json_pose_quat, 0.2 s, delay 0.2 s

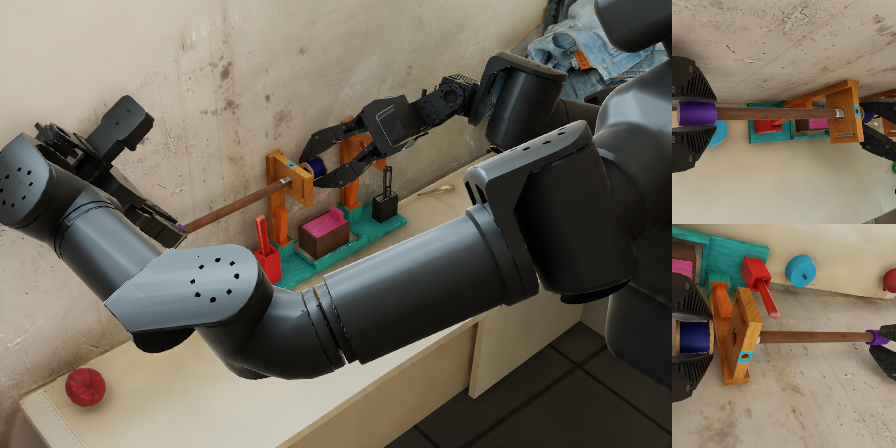R 520 101 179, 60 52 -61, 71 1 70, 32. L 518 353 189, 13 -61 -78, -99 -1 -16, 23. Camera -318 775 904, 60 -51 -61, -65 -76 0
{"right": {"position": [0.520, 0.101, 0.179], "rotation": [0.085, 0.555, 0.706, 0.432], "gripper": 0.032}, "left": {"position": [0.518, 0.353, 0.189], "rotation": [0.170, 0.651, -0.684, 0.281], "gripper": 0.023}}

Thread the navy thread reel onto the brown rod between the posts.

{"right": {"position": [0.518, 0.106, 0.179], "rotation": [0.084, 0.555, 0.706, 0.432], "gripper": 0.012}, "left": {"position": [0.518, 0.339, 0.189], "rotation": [0.171, 0.652, -0.683, 0.281], "gripper": 0.002}}
